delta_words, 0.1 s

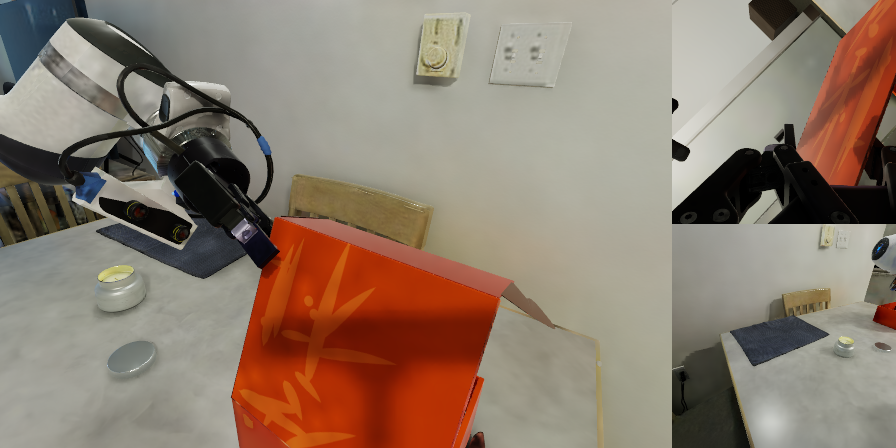R -49 160 269, 63 34 -70, 35 68 64, 48. Camera 416, 1 41 91, 100 -3 0

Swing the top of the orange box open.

R left 33 up 10 near 35 tipaway 6 cw 7 tipright 5 open 3
